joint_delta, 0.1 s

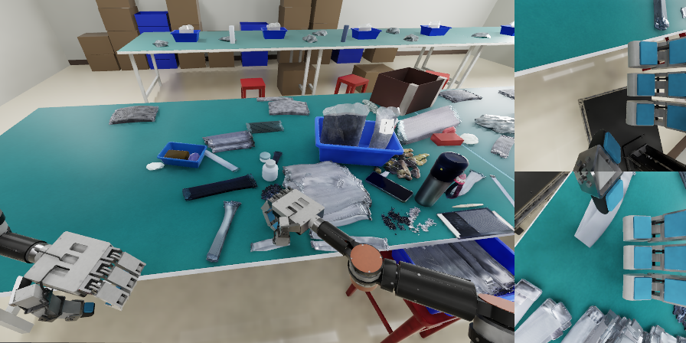R joints 136 -88 9 63 -54 -24 -74, 541 -61 27, -6 3 -100, -99 -9 6, 13, tips -98 -71 132, -87 -92 122, -62 -109 119, -37 -125 115. L joints -139 -26 -24 97 20 71 105, 310 350 81, 4 -3 -100, 31 -95 4, 18, tips -99 69 133, -89 99 125, -63 115 123, -35 126 115. Torso joints 488. Base. Head 0 41. Camera 126 1 652, 75 0 -66, 0 -100 1

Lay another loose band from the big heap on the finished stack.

R500499501497497501504502t500500500i500500500m500500500r500501499 L500500500500500500500501t500501500i500500500m500500500r500500500 B500500500
